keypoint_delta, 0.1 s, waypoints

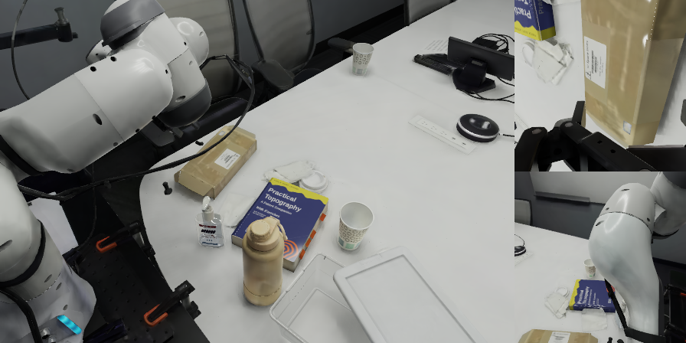R -203 753 938, 66 75 -5, -69 63 36, 88. Camera 888, 0 70 71, 100 0 0

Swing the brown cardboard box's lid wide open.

R485548503521446515549478501
